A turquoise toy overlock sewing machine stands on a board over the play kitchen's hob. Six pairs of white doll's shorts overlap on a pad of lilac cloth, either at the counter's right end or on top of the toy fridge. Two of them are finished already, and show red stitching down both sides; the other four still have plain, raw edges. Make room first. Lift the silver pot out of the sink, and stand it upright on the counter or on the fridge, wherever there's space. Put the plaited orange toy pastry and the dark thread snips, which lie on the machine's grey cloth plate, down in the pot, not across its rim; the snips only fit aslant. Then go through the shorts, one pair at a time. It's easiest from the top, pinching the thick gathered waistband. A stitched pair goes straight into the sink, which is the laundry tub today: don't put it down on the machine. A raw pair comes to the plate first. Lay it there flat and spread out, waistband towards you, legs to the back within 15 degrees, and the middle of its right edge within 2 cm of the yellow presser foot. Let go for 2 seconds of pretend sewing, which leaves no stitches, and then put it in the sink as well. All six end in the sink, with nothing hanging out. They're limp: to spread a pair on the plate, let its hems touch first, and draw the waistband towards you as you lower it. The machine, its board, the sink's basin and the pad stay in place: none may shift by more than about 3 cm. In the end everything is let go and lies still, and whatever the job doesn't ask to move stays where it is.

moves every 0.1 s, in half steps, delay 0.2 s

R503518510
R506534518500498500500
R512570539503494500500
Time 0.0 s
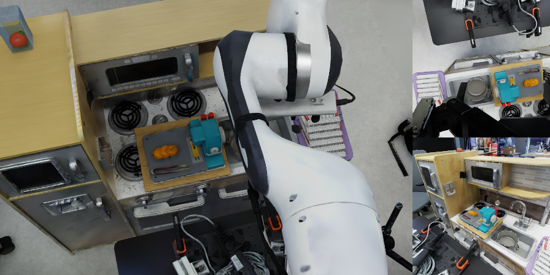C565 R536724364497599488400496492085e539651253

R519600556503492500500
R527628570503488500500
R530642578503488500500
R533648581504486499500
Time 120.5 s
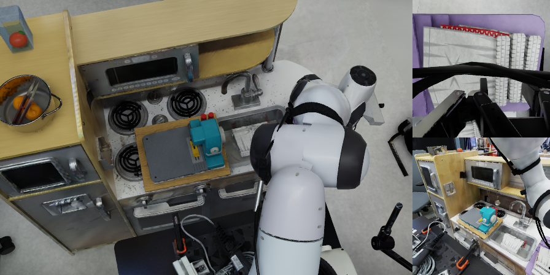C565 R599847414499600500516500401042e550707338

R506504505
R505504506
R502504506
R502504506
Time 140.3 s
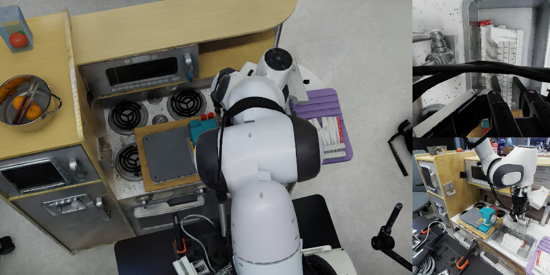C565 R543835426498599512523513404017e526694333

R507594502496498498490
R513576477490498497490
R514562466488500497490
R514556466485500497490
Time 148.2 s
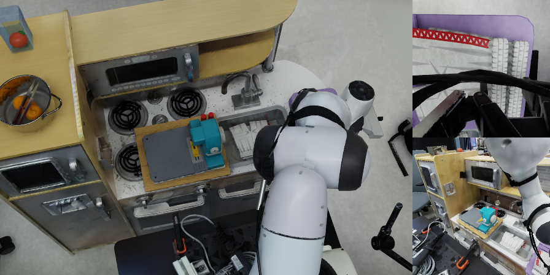C565 R601857408500600498517498402042e553712339

R503512508
R502508506
R501502504
hold
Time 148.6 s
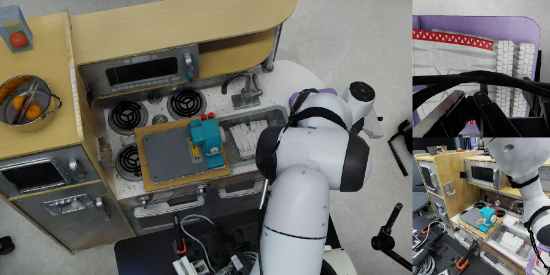C565 R602859409499600499518500402042e554713339

hold
hold
hold
hold
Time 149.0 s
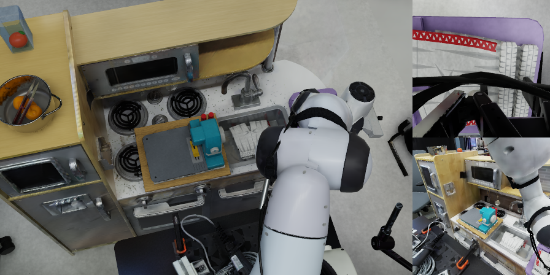C565 R602859409500600500518500402042e554713339

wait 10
R500498497500500500460
R500498497500500500460
R500498497500500500461
R498500497500500500471
R498502497500500500480
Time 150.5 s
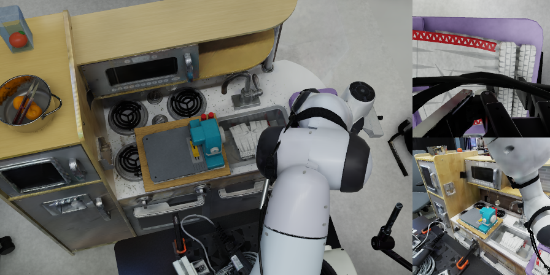C565 R602858409500600500518500402020e554713339

R498500497500500500483
R498502497500500500483
R498500497500500500483
R498500497
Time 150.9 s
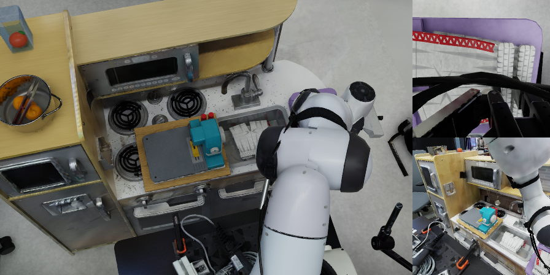C565 R602858409500600500518500402017e554713339

R498500497
R498500497
R498480494
R499460488
R501418482
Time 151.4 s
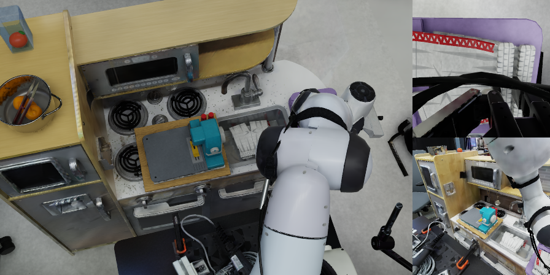C565 R602858409500600500518500402017e554712339

R502376476
R498336471
R490314465
R446328473497498502490
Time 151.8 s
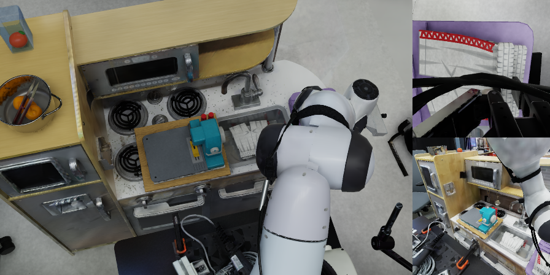C565 R604848409501600502518502402017e552704337

R406352487500496503490
R365402506
R342444519501498502490
R338472530500498500490
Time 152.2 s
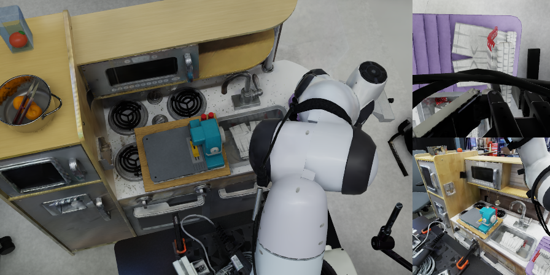C565 R595827410499600505520505402017e546690331

R344484538503500498490
R350488548506500498490
R354486553507502499490
R362502557508502501490
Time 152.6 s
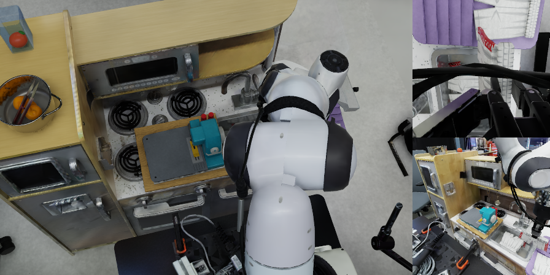C565 R569825417498600506523507403017e535685329

R371518562510502500490
R402554563510502500490
R432588566510502500490
R467618559508502501490
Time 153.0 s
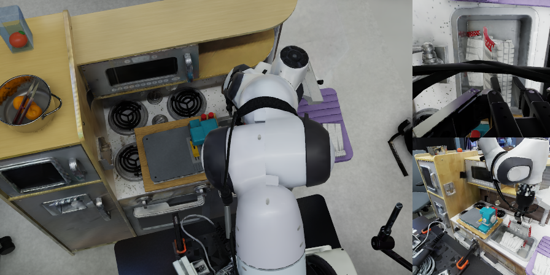C565 R547826423497599511525511404017e528688330

R490634556508504501490
R508624527500504500490
R517606502494502499490
R521584481489500499490
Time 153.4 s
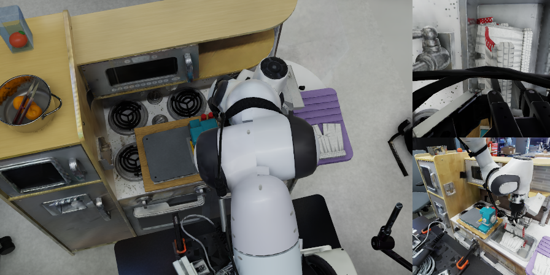C565 R542843426498599513524513404017e526698336

R518570471486500498490
R514566472483500498490
R513566475483500498490
R513570485480500498490
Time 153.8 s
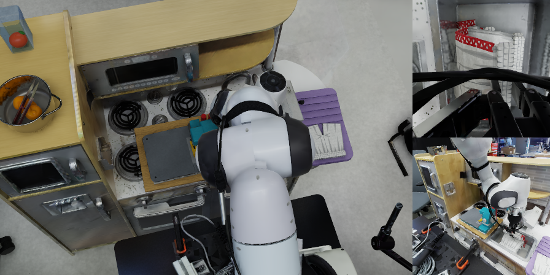C565 R545856419499600506524506403017e526707339

R514572492482500496490
R514566502484500495490
R512560509485502494490
R511540514488502494514
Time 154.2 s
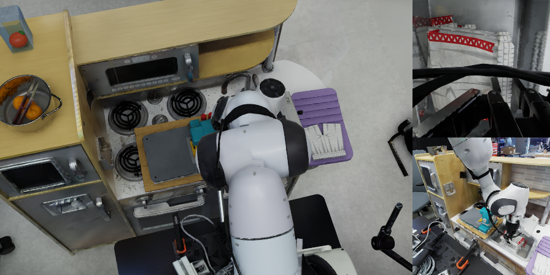C565 R545866414499600498525498403017e526714341

R509522518494502495512
R508508519496500495512
R508500517496500495500
R507498515495502496500
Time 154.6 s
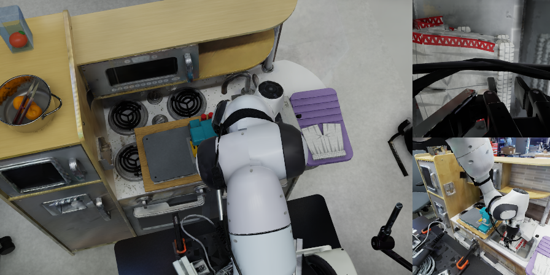C565 R546871414500600495524495403029e526719342

R507498512495502496500
R506500511
R505502506
R501504502
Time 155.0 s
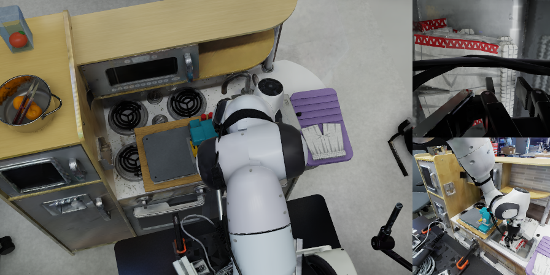C565 R546871415500600494524494403029e526720343

hold
hold
hold
hold
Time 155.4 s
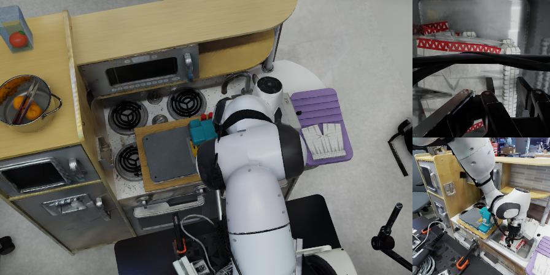C565 R546872416501600493524493403029e526721343

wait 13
R499476498504500502500
R499456498508502501500
R499412498515504503500
R499376496522504506500
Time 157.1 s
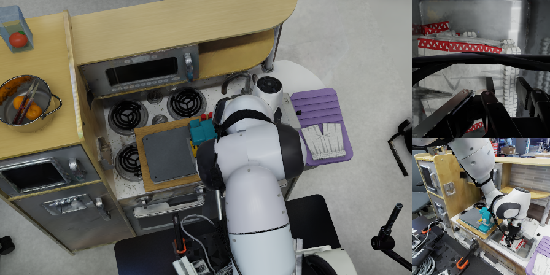C565 R547870416501600494523494403029e526718342

R516356482526506508500
R535346467527506509500
R581388447519506508513
R618432434512504506513
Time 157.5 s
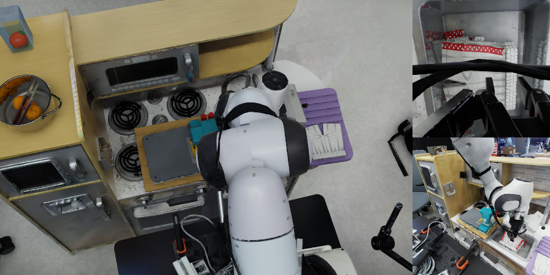C565 R550853419501600505520505402029e528706339

R646474427506502505510
R657498431505502504500
R656510440505502504500
R652510448505502504500
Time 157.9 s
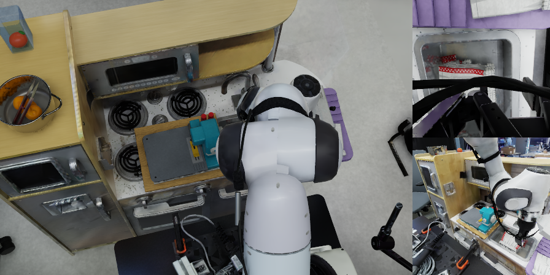C565 R571845410499600508518508402042e539695335

R635518466498502501500
R622528481492500499500
R587536501487498500500
R566544517485496497500
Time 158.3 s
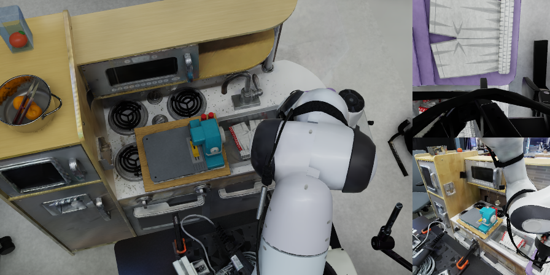C565 R594846401499600507515507401042e550696334

R539540521489496496500
R523534520494498495500
R512526516
R508518514
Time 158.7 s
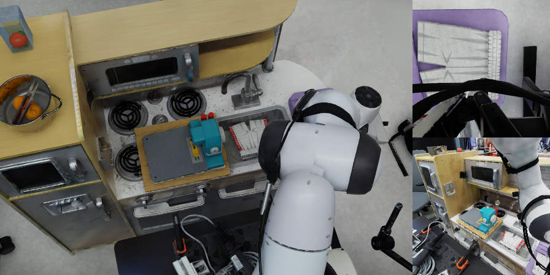C565 R601849401499600501516501401042e553700335

R507514512
R507512509
R508512507
R505510504
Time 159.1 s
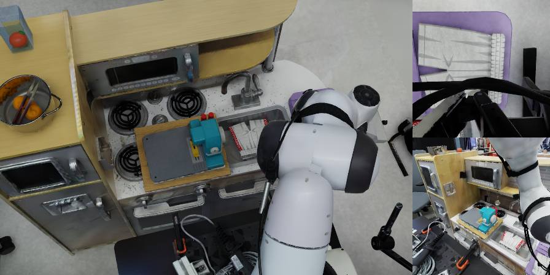C565 R601850402500600501516501401042e553702336

R504508502
hold
hold
hold
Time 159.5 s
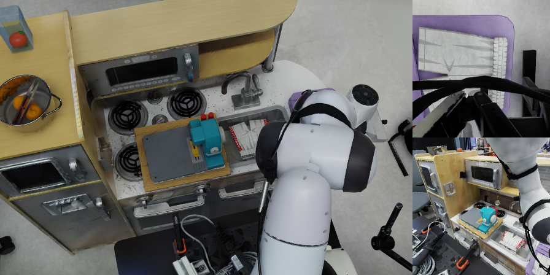C565 R602852403501600500516500401042e553704337

R497496500
R497496500
R496496498
R498496497
R498496497
R498496497
R498496497
R498496497
R498496497
R498496497
R498496497
R498496497
R498498497
R498498497
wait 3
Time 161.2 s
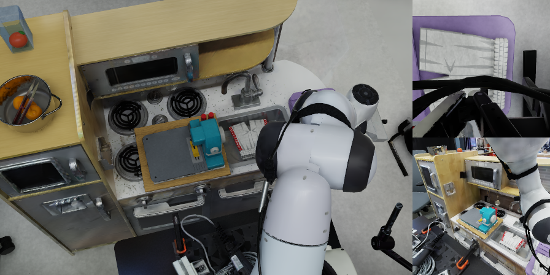C565 R602851403501600500516500401042e553704337

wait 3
R500518503
R501534504
R502544506
R503552508
